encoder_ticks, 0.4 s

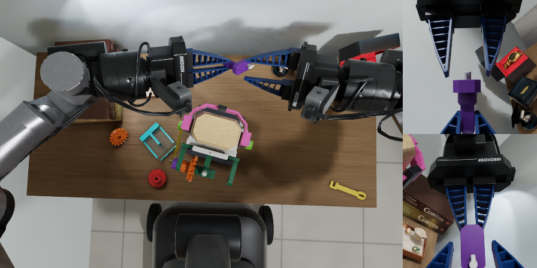R joints -42 -63 34 -88 -146 53 139, 447 -71 340, 19 96 -18, 71 -1 71, 34. L joints -59 56 -57 -86 159 37 -132, 463 -17 325, 18 -97 -18, -70 0 -71, 11. Camera 292 5 858, 6 4 -100, 1 -100 -4
1574,1336,2434,1050,387,2646,3635,34,1375,2689,1395,1069,3852,2474,550,11

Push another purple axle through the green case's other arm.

1543,1327,2489,1048,348,2618,3608,35,1375,2689,1395,1069,3852,2474,550,0
